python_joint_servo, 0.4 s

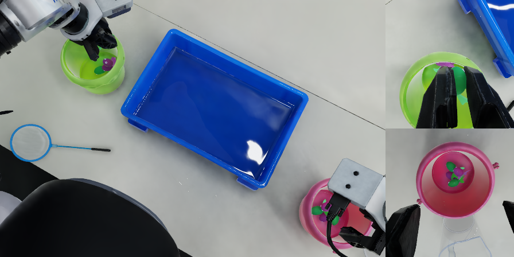R joints -80 -97 75 -12 26 29 71, 237 -259 163, 1 11 -99, 99 -16 -1, 79. L joints -86 72 -73 16 -61 59 -36, 333 226 131, 27 -23 -94, -58 -81 3, 13. Camera 111 -44 744, 22 11 -97, 44 -90 0
right.servo_j([-1.390, -1.690, 1.304, -0.209, 0.460, 0.505, 1.232])
right.gripper.move(0.079)
left.servo_j([-1.492, 1.259, -1.271, 0.271, -1.073, 1.034, -0.629])
left.gripper.move(0.013)

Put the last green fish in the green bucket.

right.gripper.move(0.080)
left.servo_j([-1.459, 1.293, -1.281, 0.298, -1.066, 0.994, -0.658])
left.gripper.move(0.008)
